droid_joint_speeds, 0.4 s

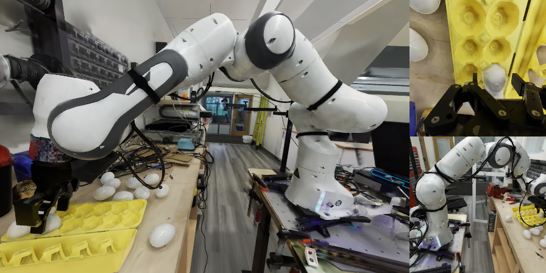R joints 14 50 2 -81 -3 146 2, 761 211 55, 24 6 -97, -26 97 -1, 62. Camera 381 470 337, 4 -98 -20, -100 -5 5

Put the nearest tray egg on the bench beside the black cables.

[0.00, 0.01, 0.00, 0.00, 0.00, 0.01, 0.00, 0.29]
